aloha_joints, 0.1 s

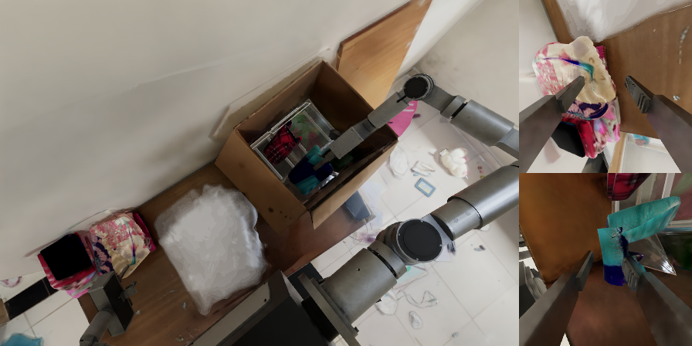R joints -12 -9 -1 -106 132 75 -4, 225 -419 347, 1 68 -73, -1 -73 -68, 33. L joints -88 -65 142 -140 -1 101 52, 335 295 160, 36 -13 -92, -87 31 -38, 55. Camera 208 -180 1114, 14 -10 -98, -62 -79 0
[-1.542, -1.127, 2.478, -2.449, -0.011, 1.755, 0.913, 0.60, -0.209, -0.159, -0.023, -1.848, 2.312, 1.308, -0.062, 0.36]

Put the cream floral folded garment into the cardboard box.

[-1.505, -1.109, 2.461, -2.402, 0.010, 1.660, 0.932, 0.60, -0.209, -0.159, -0.023, -1.848, 2.310, 1.308, -0.060, 0.61]
